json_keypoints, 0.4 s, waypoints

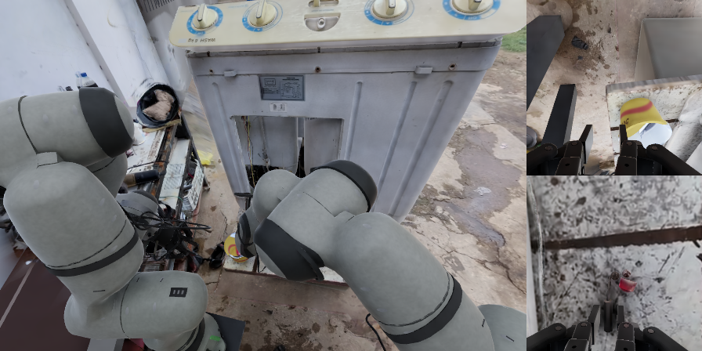R 388 146 14, 0 -1 -100, -100 3 0, 22. L 262 414 155, 11 -49 -86, 99 3 11, 32. Camera -71 -36 967, 65 25 -72, 24 -96 -12
{"right": {"points": [388.7, 146.2, 134.1, 409.2, 144.9, 14.0, 367.4, 146.3, 14.1]}, "left": {"points": [248.5, 472.8, 258.1, 287.4, 414.2, 157.5, 236.0, 412.9, 151.7]}}

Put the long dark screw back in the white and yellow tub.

{"right": {"points": [388.1, 147.8, 136.1, 397.8, 147.2, 16.1, 377.8, 147.9, 16.1]}, "left": {"points": [248.3, 472.0, 258.5, 287.5, 413.5, 157.8, 235.4, 412.2, 152.0]}}
